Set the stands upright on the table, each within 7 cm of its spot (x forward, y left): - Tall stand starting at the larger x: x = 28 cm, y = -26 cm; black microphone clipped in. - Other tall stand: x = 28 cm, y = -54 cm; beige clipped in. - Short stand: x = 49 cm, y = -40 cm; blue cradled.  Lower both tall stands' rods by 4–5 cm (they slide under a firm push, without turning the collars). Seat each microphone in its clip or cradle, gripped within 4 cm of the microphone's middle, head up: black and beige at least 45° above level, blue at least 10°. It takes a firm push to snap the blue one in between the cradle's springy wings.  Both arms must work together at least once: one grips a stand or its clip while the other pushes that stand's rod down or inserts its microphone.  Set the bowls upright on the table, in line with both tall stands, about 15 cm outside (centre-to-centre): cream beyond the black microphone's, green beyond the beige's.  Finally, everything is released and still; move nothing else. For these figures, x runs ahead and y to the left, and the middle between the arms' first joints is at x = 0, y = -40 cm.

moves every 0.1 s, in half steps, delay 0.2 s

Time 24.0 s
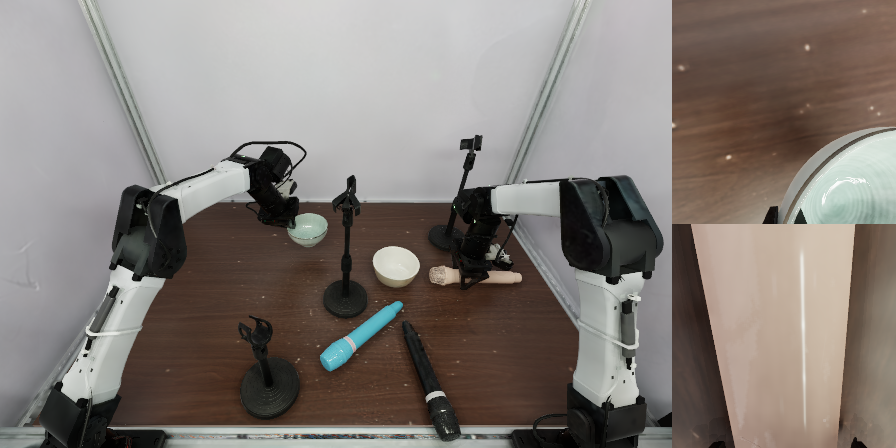C539 R580656387494600502498502400061 L472639420530589535594479474007

L500508500
L500508500
R500484500 L523512489499496502494
R502468501 L545514480499492502494
R501452503 L568520469501488503494
R499436506504496500500 L584526465502484505494
R497428510506494501500 L581534466504482506494
R499422506507490499500 L568540475504478506494
R491424509512482499500 L536560490502480505494
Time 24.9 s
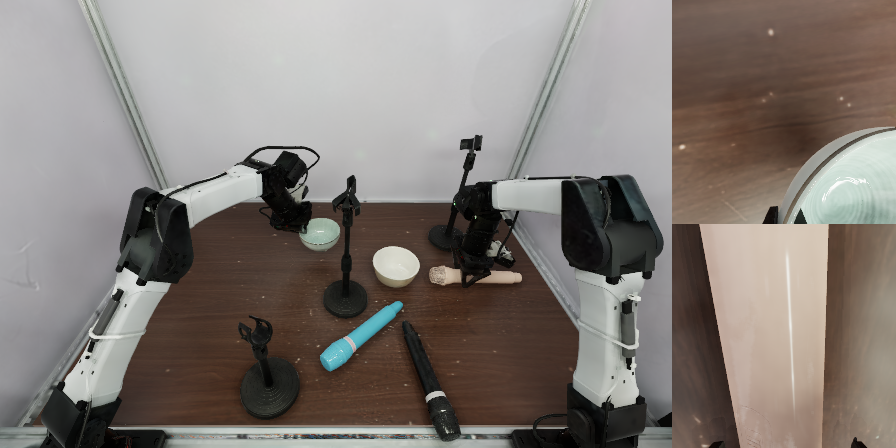C539 R580652386495600500498499400061 L485640413529589535595479476007

R485426513513474500500 L510580503501482507494
R477432516516468499500 L497584510497486505494
R473436520519464498500 L492572516499488502494
R464440520519460498494 L497550521500492500494
R459442520520460496494 L498546519500492500494
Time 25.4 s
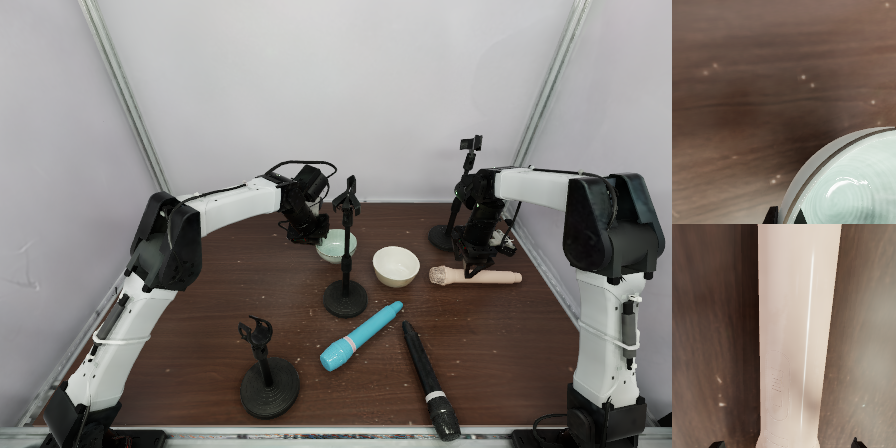C539 R579645388494600501509501400061 L491645409527589536596479480007

R457444526520460496491 L492542516500492504494
R458450528520460494495 L492542516498492504494
R456458528520460496492 L491542514498494504535
R457468526518460495494 L489544513497494505535
R457476526516460494491 L490542511497494505528
